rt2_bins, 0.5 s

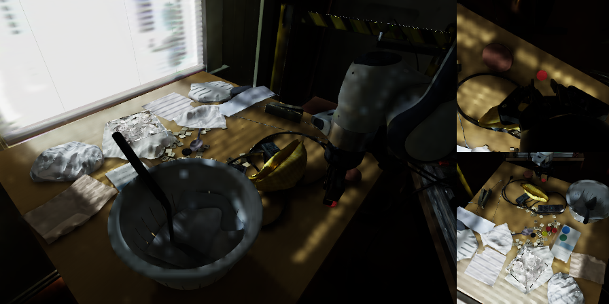R 344 -24 30, 0 0 -100, -1 100 0, 48. Camera 466 484 534, 20 -74 -64, -96 -28 2

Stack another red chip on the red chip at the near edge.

0 179 135 168 128 128 162 117
